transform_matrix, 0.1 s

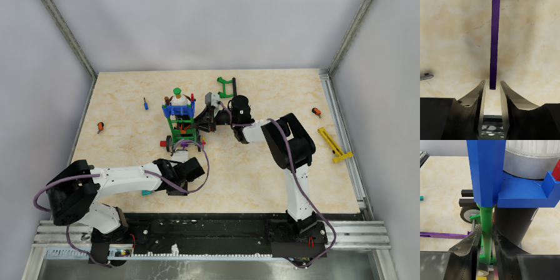R 373 56 136, 1 100 1, 100 -1 0, 12. L 151 103 21, 38 2 -93, -1 -100 -3, 20. Camera -158 -46 946, 49 4 -87, 1 -100 -4
right matrix: -0.005 1.000 0.006 0.373 -0.008 -0.006 1.000 0.056 1.000 0.005 0.008 0.136; gripper: 0.012
left matrix: 0.927 -0.011 0.376 0.151 -0.021 -1.000 0.021 0.103 0.375 -0.028 -0.927 0.021; gripper: 0.020

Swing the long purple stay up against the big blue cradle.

right matrix: -0.004 1.000 0.006 0.373 -0.007 -0.006 1.000 0.055 1.000 0.004 0.007 0.136; gripper: 0.000
left matrix: 0.921 -0.002 0.390 0.156 -0.008 -1.000 0.013 0.101 0.390 -0.015 -0.921 0.013
